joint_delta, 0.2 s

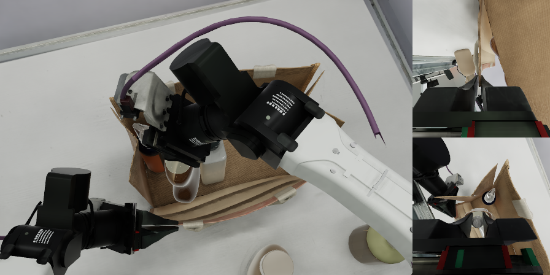R joints 34 111 109 -48 -25 -23, 371 18 226, 24 68 -70, 92 -38 -6, 28. L joints -21 93 57 -31 42 -96, 263 51 131, 1 -73 -69, 91 -28 30, 4. Camera 163 4 818, 33 -8 -94, -25 -97 -1

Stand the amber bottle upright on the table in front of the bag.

R498466533480493514472 L501523496509461485496
